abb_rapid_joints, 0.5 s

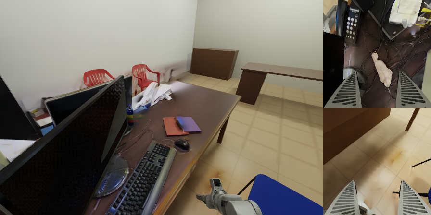R joints -67 -1 0 -102 0 -54 -1, 448 -245 -173, 52 -3 -85, -1 -100 3, 119. L joints -92 16 -125 -102 48 -10 56, 291 555 231, 3 -17 -99, -1 99 -17, 107. Base. Camera 46 27 670, 86 0 -50, 0 -100 0
T_ROB_R: MoveAbsJ [-66.8,-1.0,0.2,-101.8,0.0,-53.6,-0.7], vmax, fine, tool0;
T_ROB_R: g_MoveTo 118.7;
T_ROB_L: MoveAbsJ [-92.3,16.1,-124.6,-102.5,47.6,-9.8,55.7], vmax, fine, tool0;
T_ROB_L: g_MoveTo 107.2;
Set_base [0.0,0.0,0.0];

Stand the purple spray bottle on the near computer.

T_ROB_L: MoveAbsJ [-90.5,17.0,-126.4,-99.1,44.6,-11.9,54.7], vmax, fine, tool0;
T_ROB_L: g_MoveTo 108.0;
